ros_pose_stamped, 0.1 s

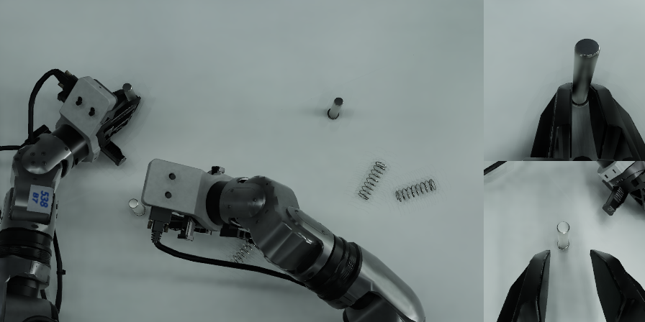R 239 90 78, 8 73 -68, 99 -13 -2, 31. L 382 147 17, 69 -54 -48, -61 -79 0, 12. Camera 111 -13 969, 20 1 -98, 5 -100 0
right_pose: {position: {x: 0.2393, y: 0.0898, z: 0.0783}, orientation: {x: -0.693, y: -0.600, z: -0.294, w: 0.272}}
right_gripper: {position: 0.0312}
left_pose: {position: {x: 0.3823, y: 0.1468, z: 0.0171}, orientation: {x: 0.814, y: -0.279, z: 0.481, w: 0.167}}
left_gripper: {position: 0.0117}

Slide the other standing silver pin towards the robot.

right_pose: {position: {x: 0.2409, y: 0.0901, z: 0.0792}, orientation: {x: -0.692, y: -0.600, z: -0.298, w: 0.269}}
right_gripper: {position: 0.0318}
left_pose: {position: {x: 0.3804, y: 0.1477, z: 0.0138}, orientation: {x: 0.819, y: -0.277, z: 0.475, w: 0.167}}
left_gripper: {position: 0.0000}
